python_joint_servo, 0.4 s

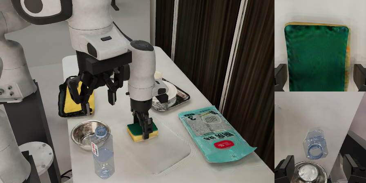R joints -10 -44 -8 -159 -6 115 11, 296 -349 279, 0 0 -100, -94 -35 0, 60. L joints -60 37 16 -109 -17 144 -84, 452 -186 21, 0 0 -100, 11 -99 0, 81. Camera 246 -867 645, 23 81 -54, 96 -27 0
right.servo_j([-0.174, -0.771, -0.145, -2.768, -0.108, 2.000, 0.193])
right.gripper.move(0.060)
left.servo_j([-1.047, 0.651, 0.283, -1.896, -0.294, 2.507, -1.466])
left.gripper.move(0.081)

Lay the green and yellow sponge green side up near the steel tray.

left.servo_j([-1.049, 0.644, 0.283, -1.909, -0.292, 2.512, -1.470])
left.gripper.move(0.085)
